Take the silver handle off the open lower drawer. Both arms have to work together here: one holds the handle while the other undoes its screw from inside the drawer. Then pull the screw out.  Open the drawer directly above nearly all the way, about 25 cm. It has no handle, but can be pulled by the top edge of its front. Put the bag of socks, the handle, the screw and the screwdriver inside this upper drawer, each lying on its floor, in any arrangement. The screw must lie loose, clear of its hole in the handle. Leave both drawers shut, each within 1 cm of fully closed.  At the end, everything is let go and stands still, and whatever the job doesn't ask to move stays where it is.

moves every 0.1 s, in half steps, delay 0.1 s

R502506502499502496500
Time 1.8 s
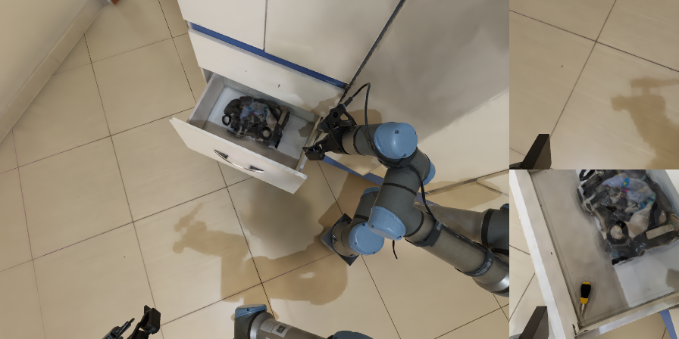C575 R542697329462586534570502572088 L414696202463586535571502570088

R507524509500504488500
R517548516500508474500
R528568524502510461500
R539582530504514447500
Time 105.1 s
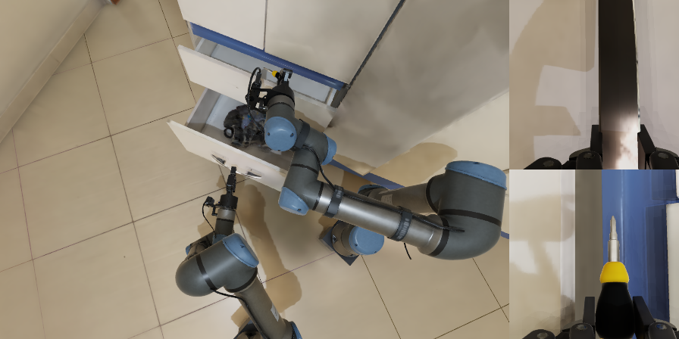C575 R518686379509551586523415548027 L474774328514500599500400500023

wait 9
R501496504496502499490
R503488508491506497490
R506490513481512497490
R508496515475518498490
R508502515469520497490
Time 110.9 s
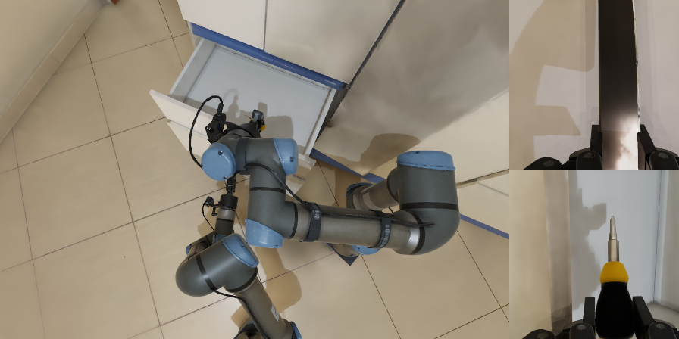C575 R500689338529574561531433567027 L474774328514500599500400500023

R491500483
R495498493
hold
R501496506
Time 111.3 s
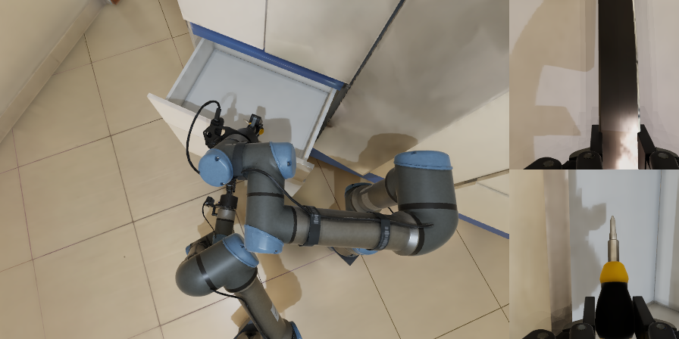C575 R499689335529574560531433568027 L474774328514500599500400500023

R504494512
R504490515
R504488515
R504490515
R504492514
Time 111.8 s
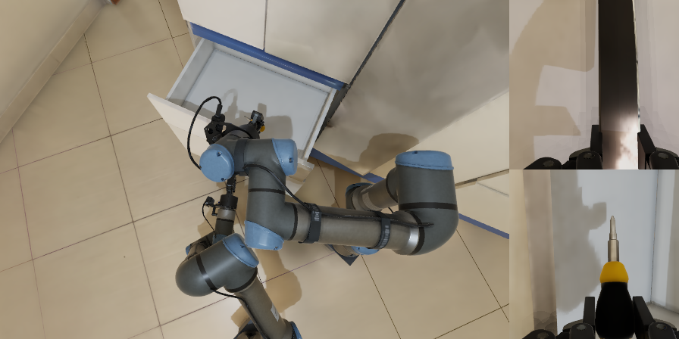C575 R500688338529574560531433568027 L474774328514500599500400500023

R504492512
R504492510
R504492510
R504490510
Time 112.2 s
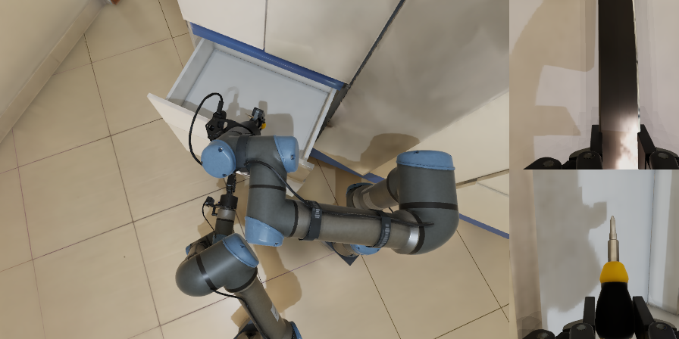C575 R501688339529574560531433568027 L474774328514500599500400500023

R504490510
R503490508
R501492506
R501492506
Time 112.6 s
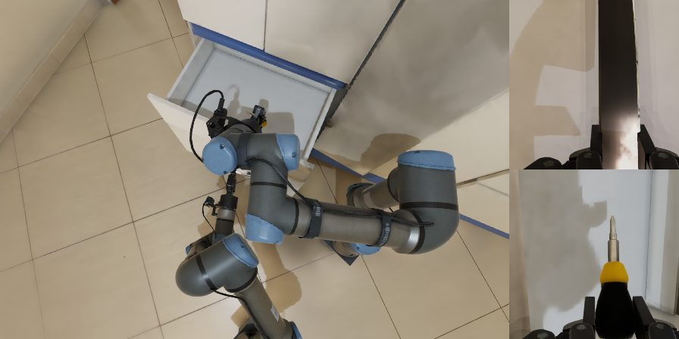C575 R501687341529574560531433568027 L474774328514500599500400500023

R501492506
R501494506
R501494506
R501494506
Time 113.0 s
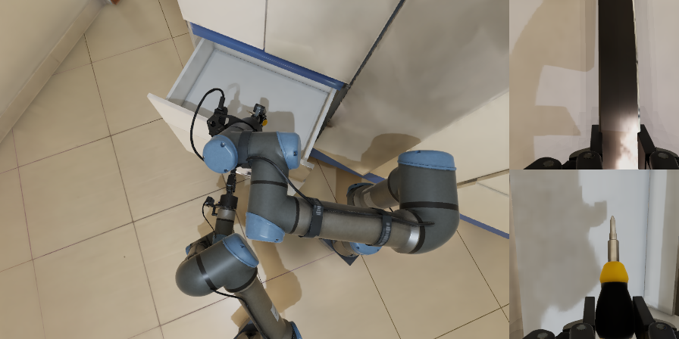C575 R502687341529574560531433568027 L474774328514500599500400500023

R503494506
R503492506
R503492506
R501492506
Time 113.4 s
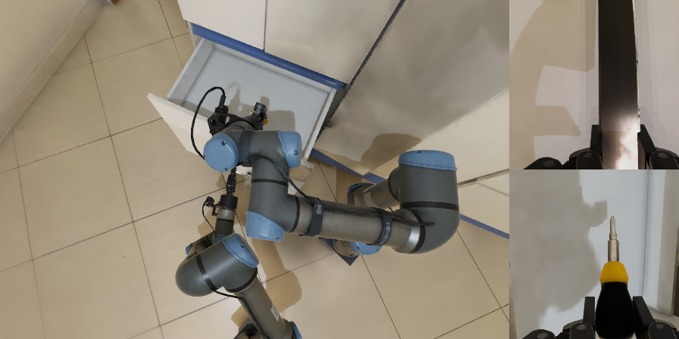C575 R502686342529574560531433568027 L474774328514500599500400500023

R501494506
R501494506
R501496504
R500496502
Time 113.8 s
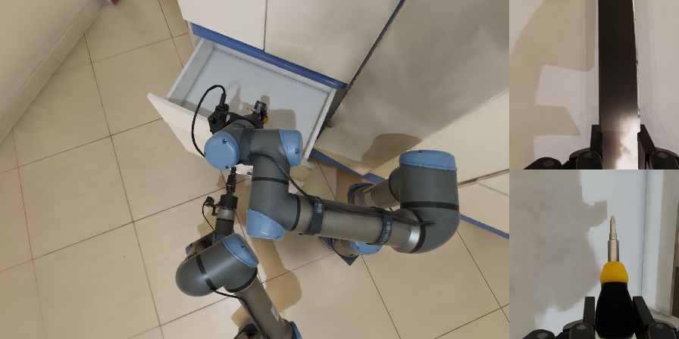C575 R502686343529574560531433568027 L474774328514500599500400500023

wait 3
R501504508
R508522525496500501490
R522550551490502502490
R537574577484502503490
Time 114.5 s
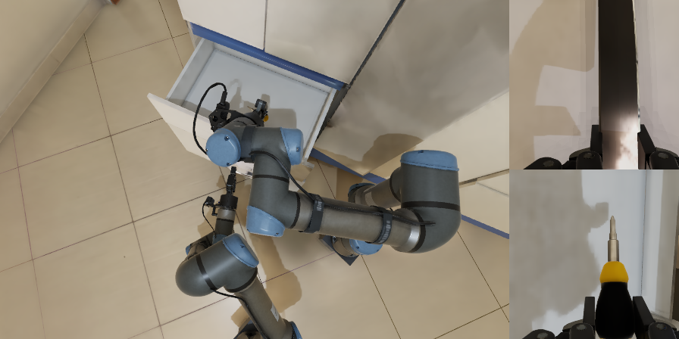C575 R504689347528576559532435569027 L474774328514500599500400500023

R550590597483504505490
R564600607483502505490
R576604611485502506490
R586604608487498506490
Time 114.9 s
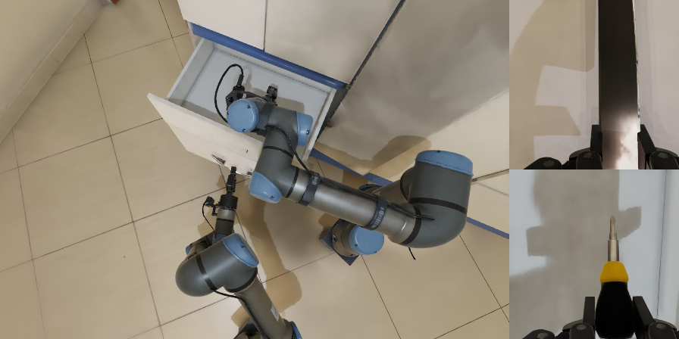C575 R513704364527582551535443574027 L474774328514500599500400500023

R591592599489498508490
R586578582493498507490
R571558562495498505490
R546538537
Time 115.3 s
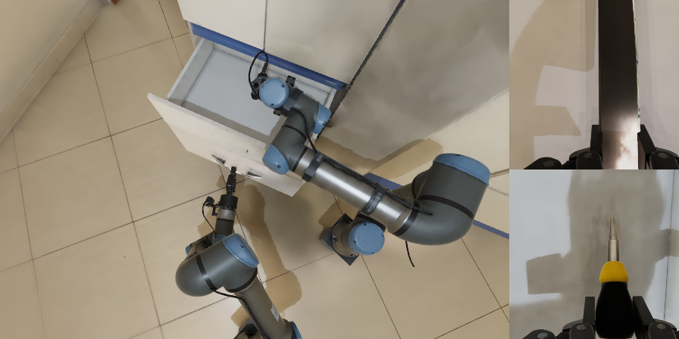C575 R530721382522586546536449578027 L474774328514500599500400500023

R521518515
R505508503
hold
hold
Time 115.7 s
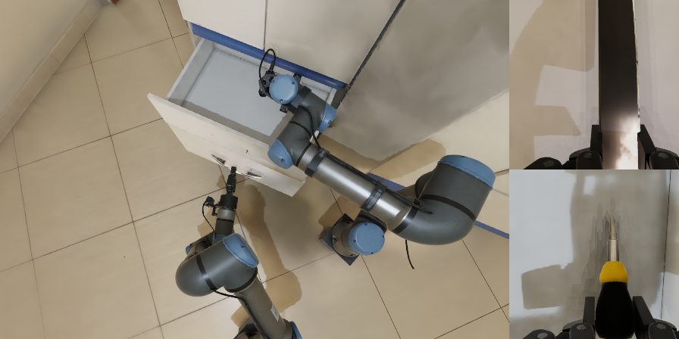C575 R532723384522586545536450579027 L474774328514500599500400500023

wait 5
R500510500
R502520502
R503528504
R503526504
R502520502
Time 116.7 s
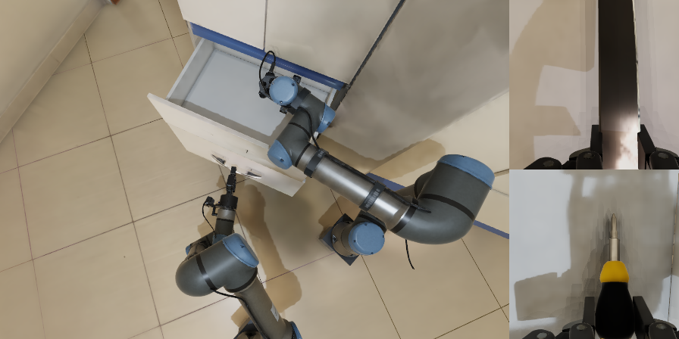C575 R533726385521586546536450578027 L474774328514500599500400500023

R502510500
R500502498
R499500496500500500515
R499498496500500500515
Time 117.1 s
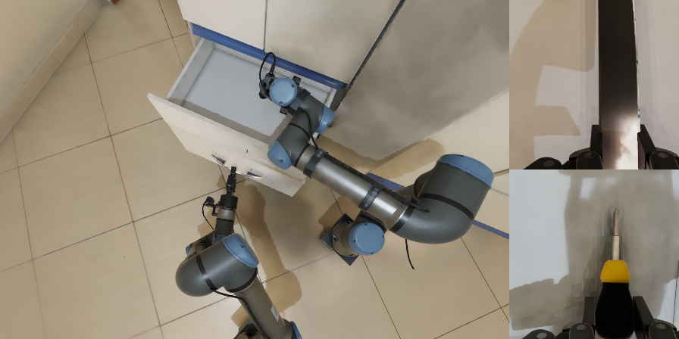C575 R533727385522586545536450579027 L474774328514500599500400500023

R500498498500500502515
R500498500500500502510
R497488494
R496478488
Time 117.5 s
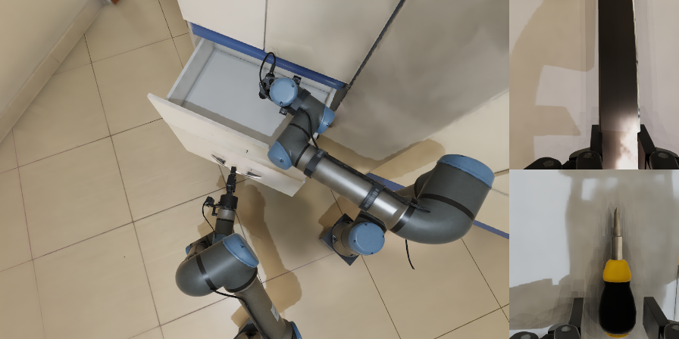C575 R533727385521587545536450579042 L474774328514500599500400500023

R493470483
R492468485
R492470485
R492468485
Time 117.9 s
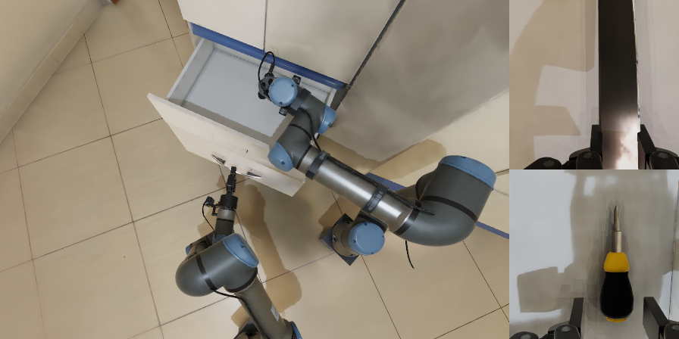C575 R531722382521587545536450579042 L474774328514500599500400500023

R494478489
R497486494
R500496500
hold
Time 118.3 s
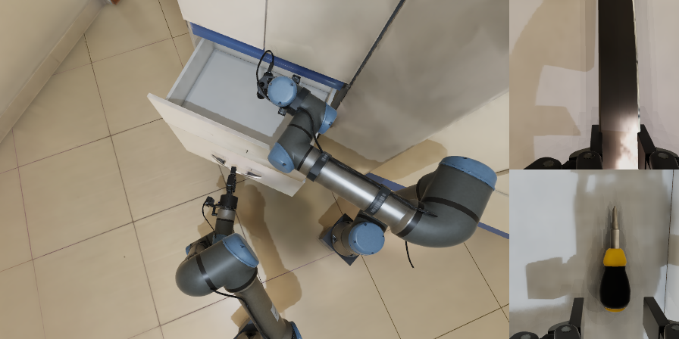C575 R531719380521587545536450579042 L474774328514500599500400500023

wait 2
R503490491501500504500
R513472466500504512500
R529452429498508527500
R546434394496512539500
R558426369493514548500
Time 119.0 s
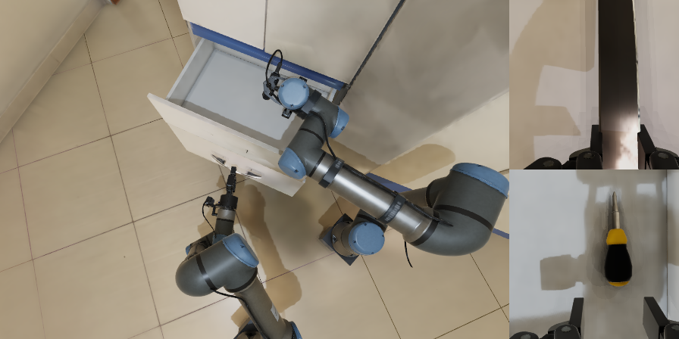C575 R534713372513589545544455577042 L474774328514500599500400500023

R568428352492516554500
R575438344489514556500
R575450344488512554500
R568464356486510551500
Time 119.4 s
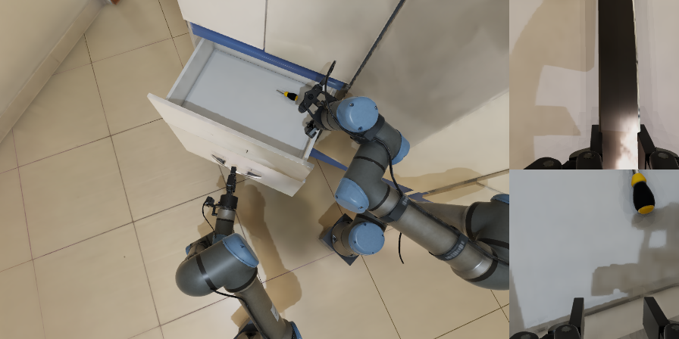C575 R546700346486591540563477574042 L474774328514500599500400500023

R561478375486508543500
R547488403487504532500
R531496438493502519500
R512502474497502509500
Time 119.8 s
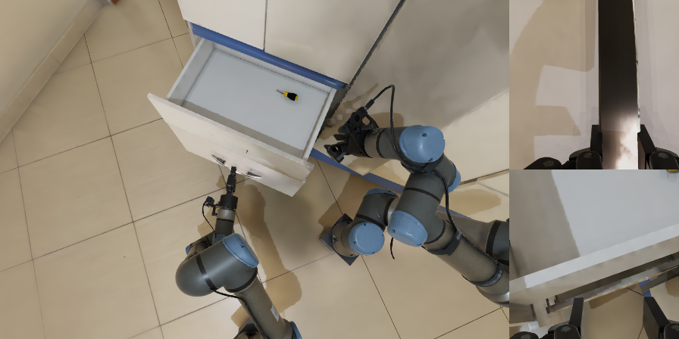C575 R557695323463587534569501572042 L474774328514500599500400500023

R503504493
hold
hold
hold
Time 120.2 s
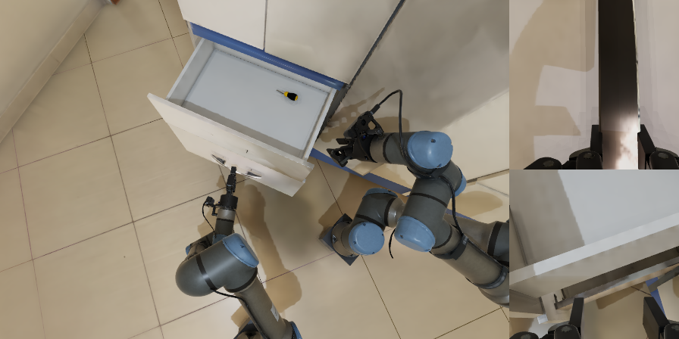C575 R558696322463586534570502572042 L474774328514500599500400500023

L494488501498500500490
L480452503494496501490
L464404504490494502490
L453364497488490502490
L453348483486490502490
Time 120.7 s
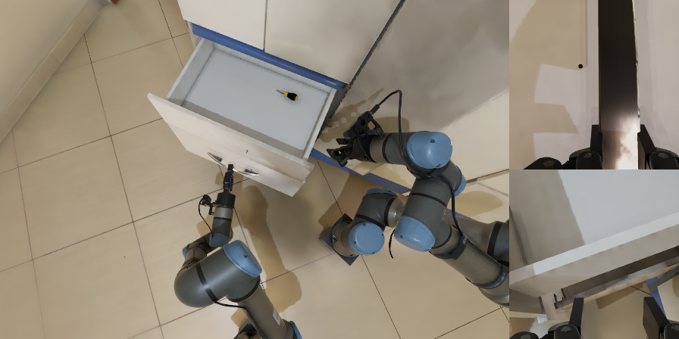C575 R558696322463586534570502572042 L469761328511506599500400506023

L460350468484488503490
L471368456484490503490
L481396454486492502490
L489434467492496501490
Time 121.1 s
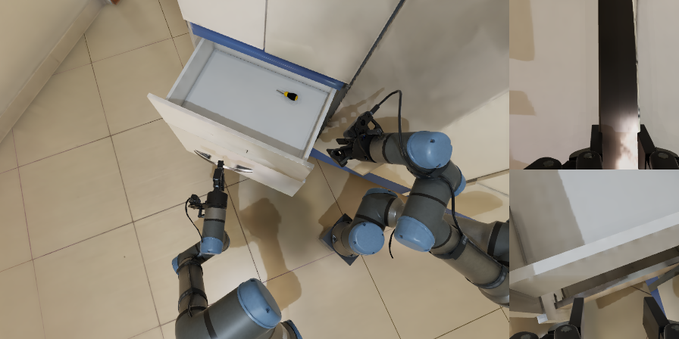C575 R558696322463586534570502572042 L463736321505515599501401515023

L496470485
L497494496
hold
hold
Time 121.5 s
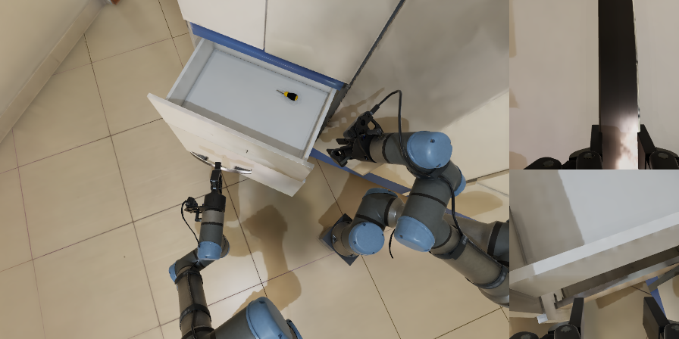C575 R558696322463586534570502572042 L463732319504517598501401517023

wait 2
L504470512503502504490
L518394536508510513490
L542296558516520522490
L566228556521528529490
L576226534520526527490
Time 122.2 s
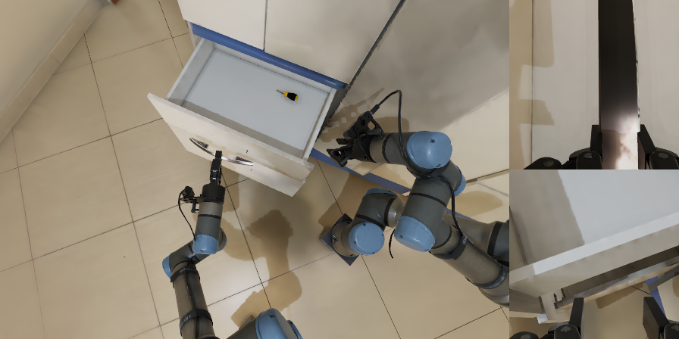C575 R558696322463586534570502572042 L468703328512510599513401508023

L563296512516518522490
L535402501507508509490
L510474500
hold
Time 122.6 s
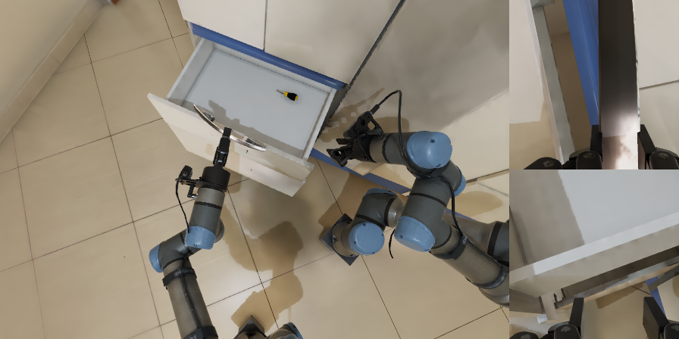C575 R558696322463586534570502572042 L476678329519505598522403500023

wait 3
L503500504500500502490
L502498514497500507490
L505494530494498515490
L507490545491498522490
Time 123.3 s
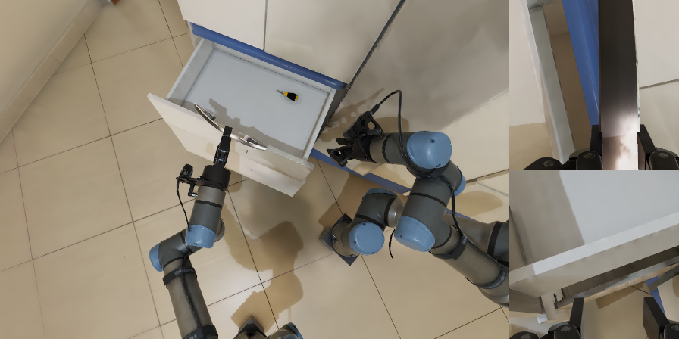C575 R558696322463586534570502572042 L477677331519507598526403502023

L515488556488498528490
L520488564485500533490
L529488566482502539490
L536490563479504546490
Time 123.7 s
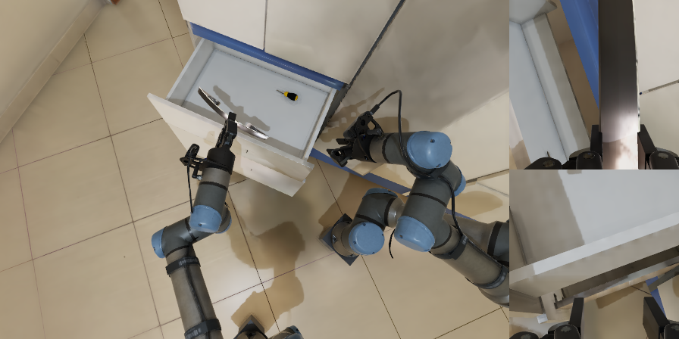C575 R558696322463586534570502572042 L480674342516519597545411510023

L546490558476508550490
L554492548474510553490
L559492539474514553490
L563494525474518555490
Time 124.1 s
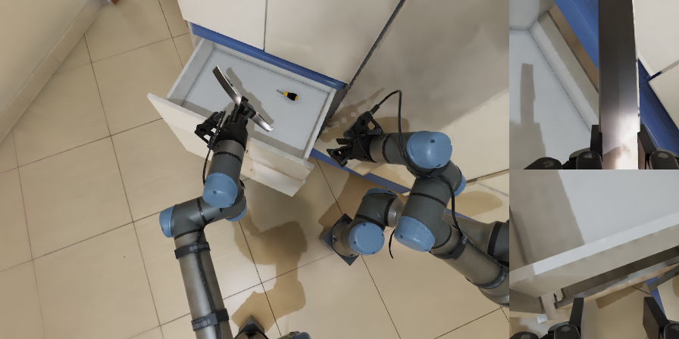C575 R558696322463586534570502572042 L490672352512539591572433519023

L563494512474520553490
L561496502474522551490
L558496495477522546490
L551496488478522542490
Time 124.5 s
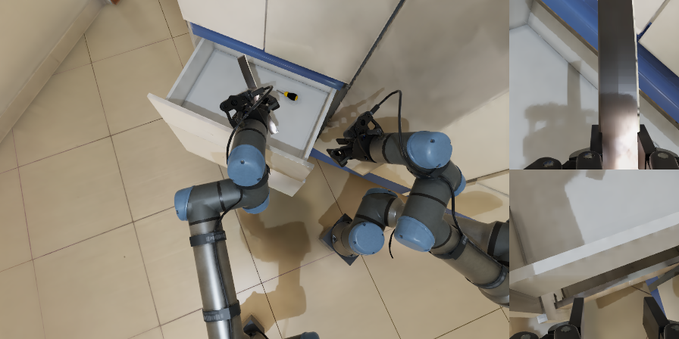C575 R558696322463586534570502572042 L501671353508557582591463516023

L542496485483518533490
L530498487486514525490
L517500491492510515490
L508500497495504507490
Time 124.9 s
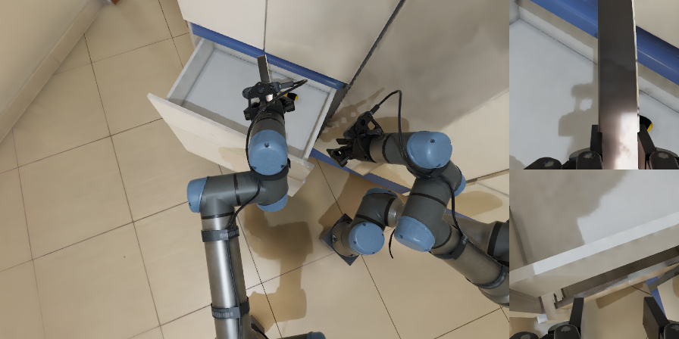C575 R558696322463586534570502572042 L507670350506565575598481510023

hold
hold
hold
hold
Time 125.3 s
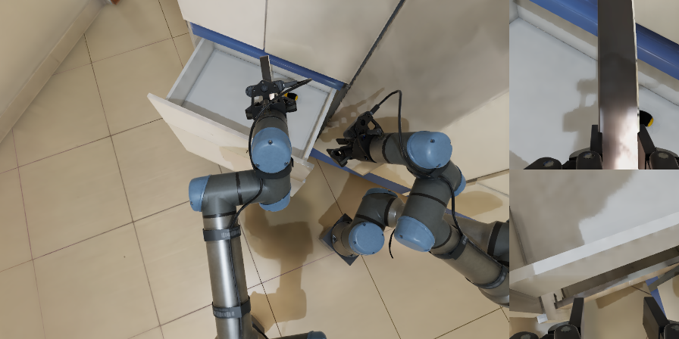C575 R558696322463587534570502572042 L507670350505566575598481509023

hold
L505518503496504503490
L522558513485514510490
L548614521469528519490
L570658521455542525490
L583684511450552528490
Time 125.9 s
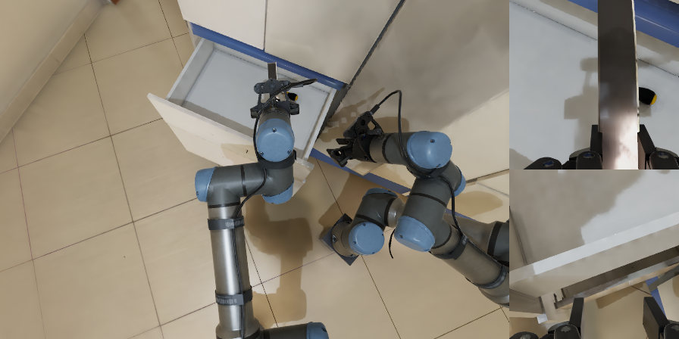C575 R558696322463587534570502572042 L515688353508578562600492497023

L587690496449558526490
L583676485453556522490
L568640479460546516490
L544590483473530510490
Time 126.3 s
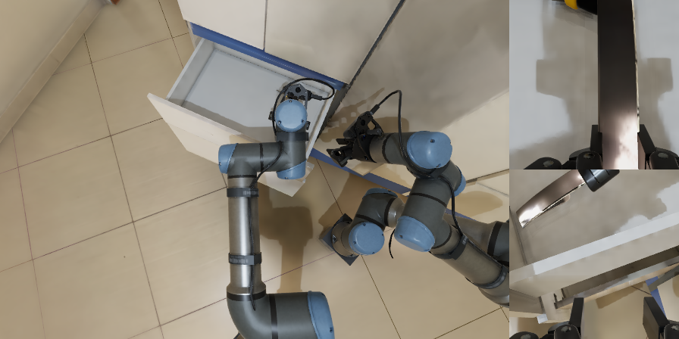C575 R558696322463587534570502572042 L528717352512593535594500467023

L519540491488514504490
L504510497
hold
L500496500
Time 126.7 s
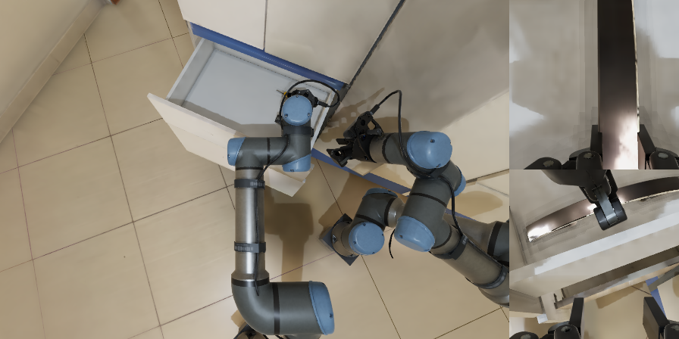C575 R558696322463587534570502572042 L532726350512596526591500458023

L500496500
L500496500
L500496500
hold
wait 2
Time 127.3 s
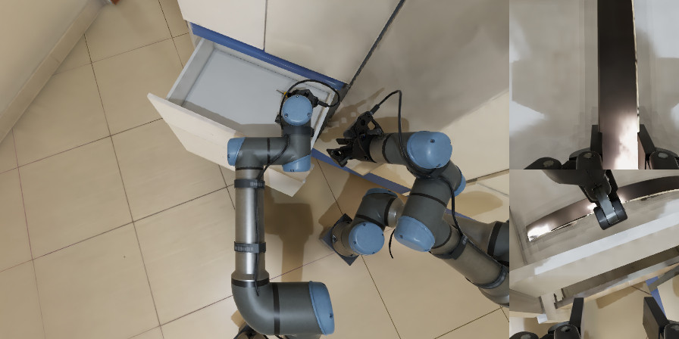C575 R558696322463587534570502572042 L532725350512596526591500458023

hold
L498510500
L500518500
L500526500
L500520500
L500510500
hold
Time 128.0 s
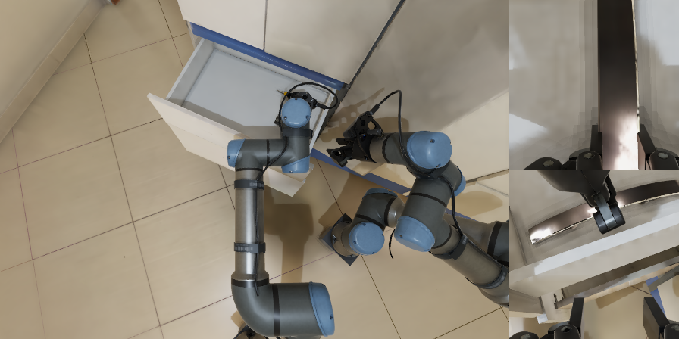C575 R558696322463587534570502572042 L532728350512596526591500458023

hold
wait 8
L500502500500500500514
L500502500500500500512
L500502500500500500512
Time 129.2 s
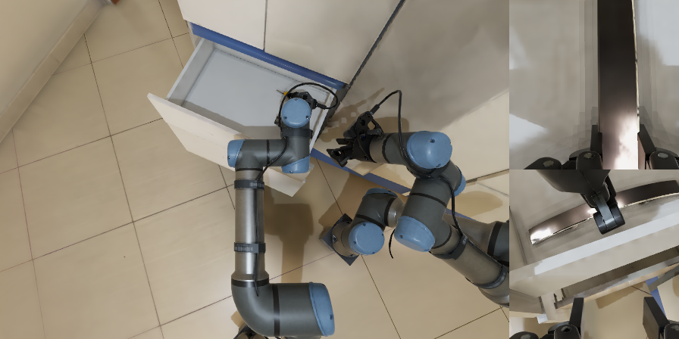C575 R558696322463587534570502572042 L532729350512596526591500458030

L500500500500500500505
hold
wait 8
L500488500
L500476500
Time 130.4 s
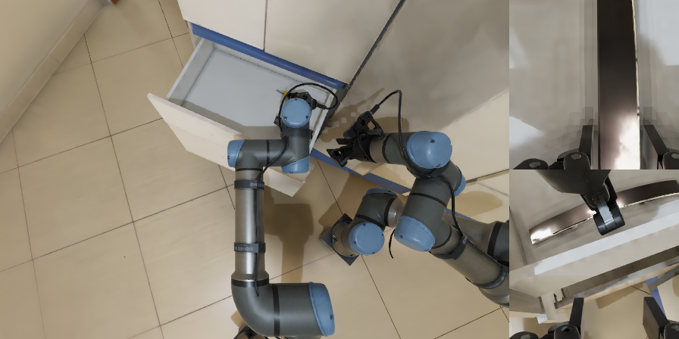C575 R558696322463587534570502572042 L532728350512596526591500458035

L500466500
L500468500
L500468500
L500472500
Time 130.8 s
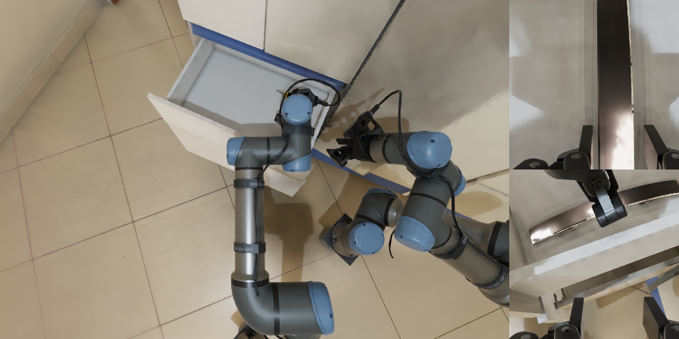C575 R558696322463587534570502572042 L532722350513596526591500458035

L500484500
L500494502
hold
hold
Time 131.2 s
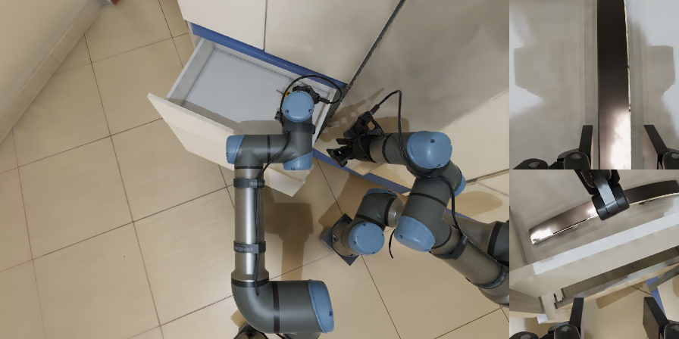C575 R558696322463587534570502572042 L532720350513596526591500458035

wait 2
L495494497
L480474491506498497500
L459444482515496494500
L440414469525496490500
